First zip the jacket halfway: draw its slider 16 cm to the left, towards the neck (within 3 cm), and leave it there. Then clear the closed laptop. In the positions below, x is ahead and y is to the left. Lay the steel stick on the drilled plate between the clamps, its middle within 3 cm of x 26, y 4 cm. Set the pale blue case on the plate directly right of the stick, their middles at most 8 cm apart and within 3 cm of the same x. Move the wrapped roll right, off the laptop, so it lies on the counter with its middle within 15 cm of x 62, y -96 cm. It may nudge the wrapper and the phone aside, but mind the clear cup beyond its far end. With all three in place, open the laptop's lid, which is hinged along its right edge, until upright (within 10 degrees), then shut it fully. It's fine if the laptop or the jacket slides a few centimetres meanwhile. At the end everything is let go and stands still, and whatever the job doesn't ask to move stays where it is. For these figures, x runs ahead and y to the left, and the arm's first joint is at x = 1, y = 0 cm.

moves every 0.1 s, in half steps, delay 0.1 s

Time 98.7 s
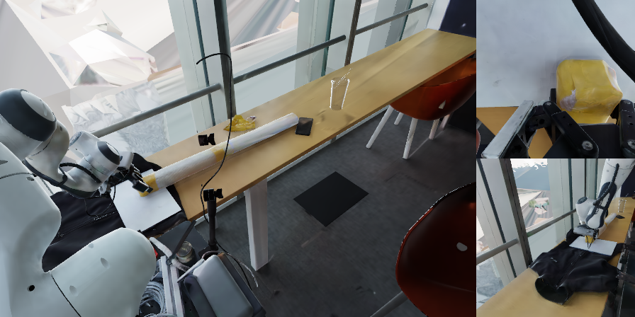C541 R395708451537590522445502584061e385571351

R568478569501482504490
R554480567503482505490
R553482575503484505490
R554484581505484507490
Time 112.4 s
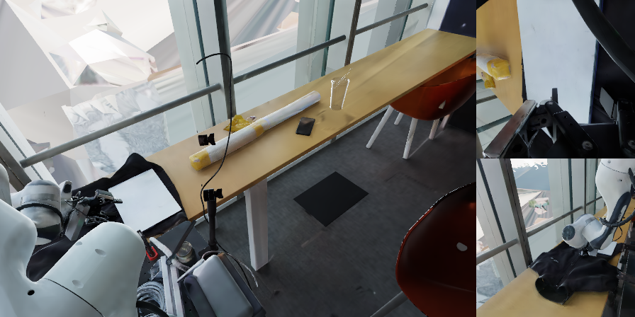C541 R371709425563563545448578464057e366574332

R508498499
R508498501
R508498501
R510500502
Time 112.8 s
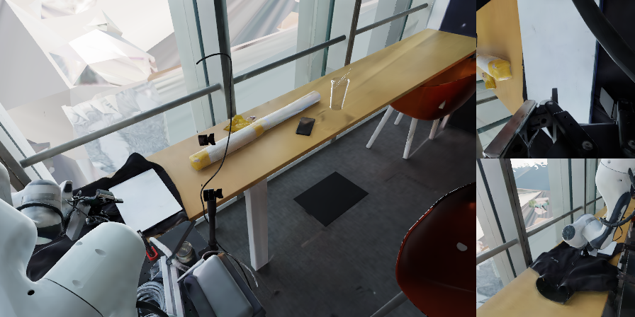C541 R372708425564563544449578464057e366574332

R510500504
R510500504
R510500504
R510500504
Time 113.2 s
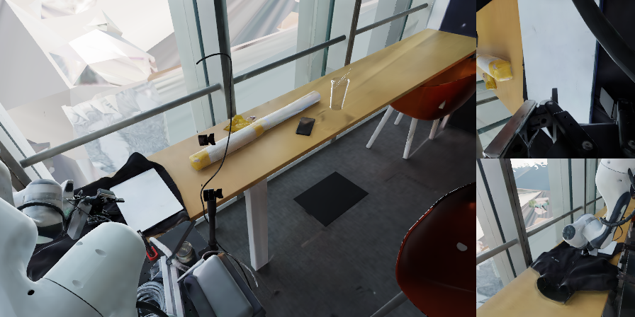C541 R373708426564563544449578464057e366574332

R508498503
R508496503
R508494503
R508492503
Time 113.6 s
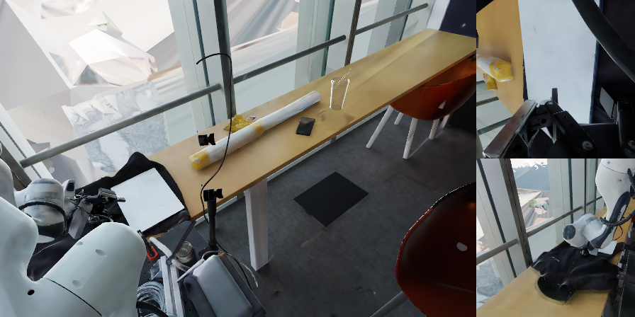C541 R374708427565562544449578464057e366574333

R508488503
R508484503
R508480503
R508474503
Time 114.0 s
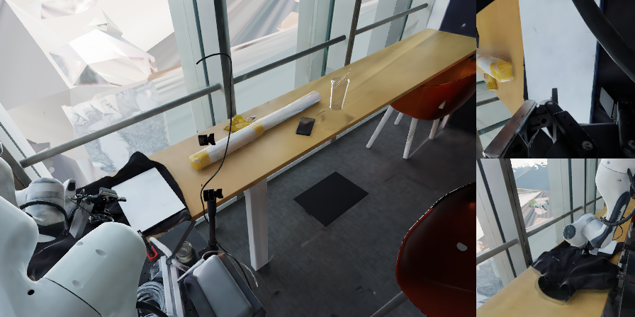C541 R375708427565562544449578464057e367574333

R508470503
R506466501
R500466498
R489466492499498506500
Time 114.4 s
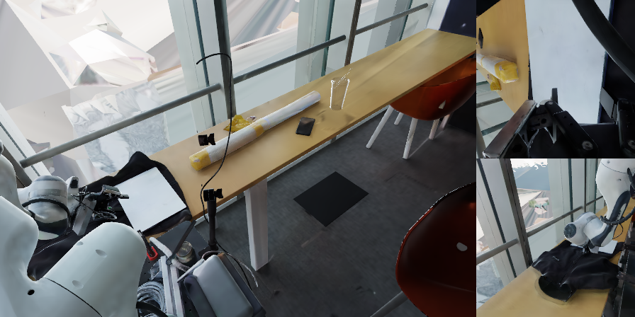C541 R378706429566561544450579464057e367573334

R487462492501498506500
R487466490499498506500
R482474487499498506500
R478480482499498506500
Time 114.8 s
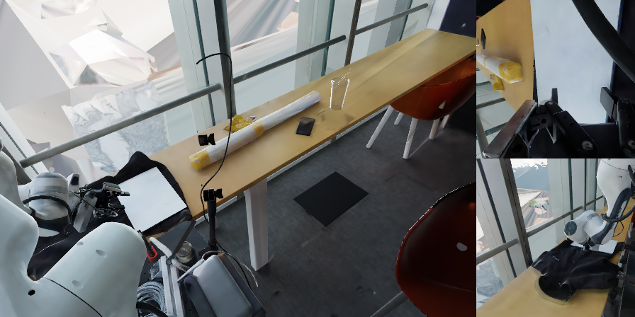C541 R379704430566561544450579465057e368572334

R478484482499498506500
R478486484499496506500
R478484484499496506500
R478486484499496506500
R482490487499498506500
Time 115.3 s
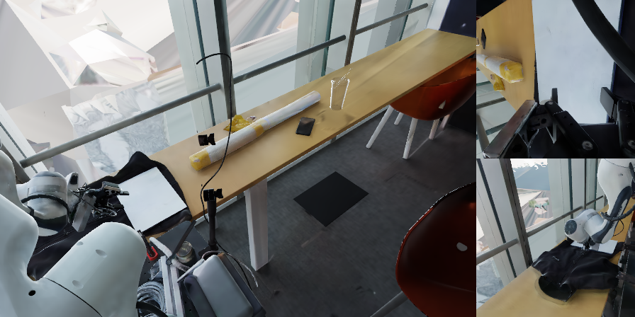C541 R378702429566561544450579465057e368570333

R489496492
R496502497
R502506502
R503506505
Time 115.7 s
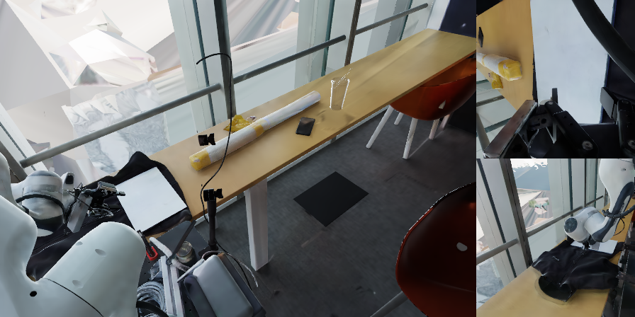C541 R376701427564563544449578464057e369568331

R501504504
R501504506
R499504504
R499504504
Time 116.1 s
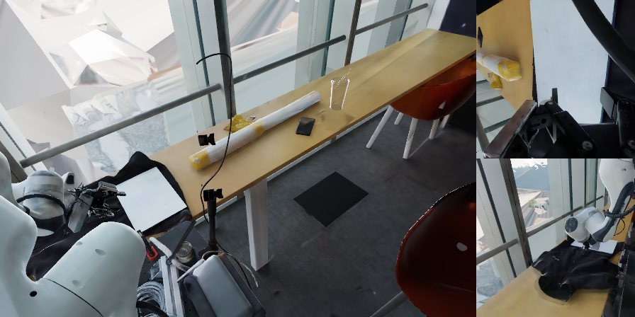C541 R376701427564563544448578464057e369568331

R499504504
R497504504
R497504504
R488504496
R479502489500498500500
R483512491
R491520495
R498524498
R502526502
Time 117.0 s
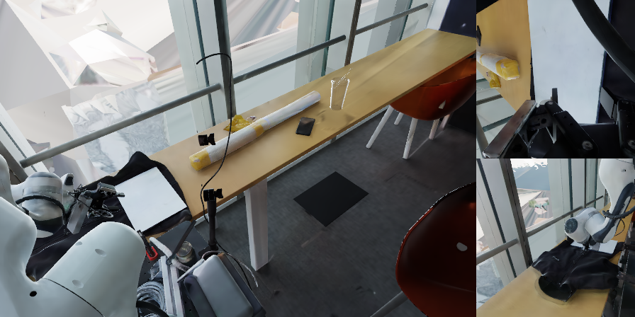C541 R375702427563563545449577463057e368568331

R501524506
R501524508
R502522510
R502522510
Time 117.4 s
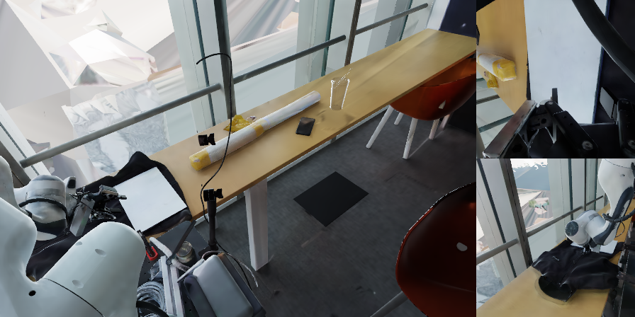C541 R376705427563563545450578462057e367571332

R503518509
R499512506
R497508506
R495504505
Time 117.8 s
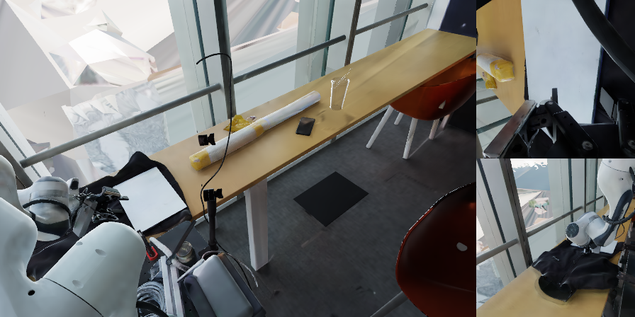C541 R377707427563563545450578462057e367573333

R495502503
R497502504
R498502502
hold
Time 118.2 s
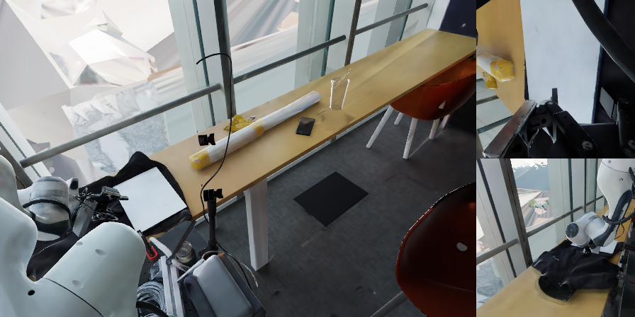C541 R377707428563563545449578463057e367573333

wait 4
R502502500
R506500503
R508500503
R510500504
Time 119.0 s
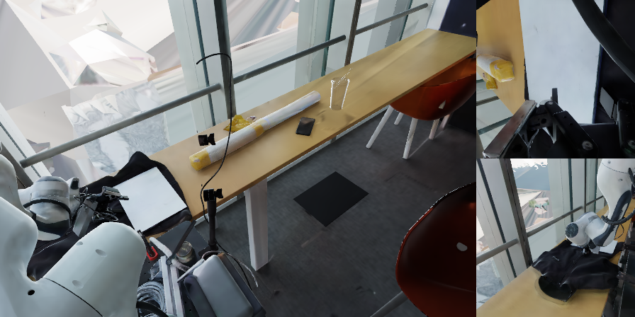C541 R377708428563563545449578463057e367573333

R509500505
R511500506
R509500505
R509500505
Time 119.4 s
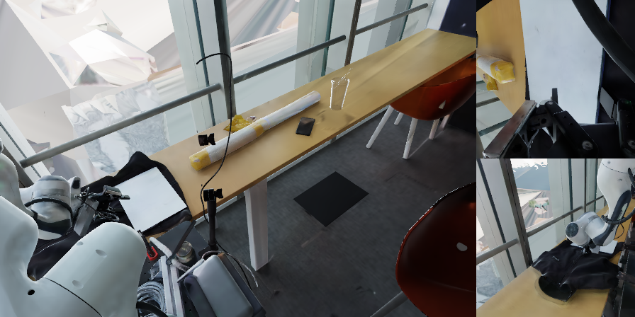C541 R378708429564563544448578464057e367573334

R509498505
R509496507
R509492507
R511488508
R511484508
R513480510
R515474510
R515468510
R517462511
R517456511
